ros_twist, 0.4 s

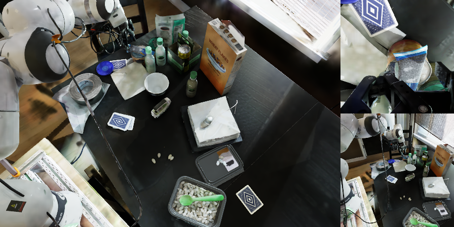R 681 356 89, 13 -25 -96, 90 44 0, 64. Camera 233 -298 901, 33 29 -90, 66 -75 -1

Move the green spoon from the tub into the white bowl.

twist: {linear: {x: -0.105, y: -0.143, z: 0.029}, angular: {x: 0.06, y: 0.03, z: 0.10}}
gripper: {position: 0.064}
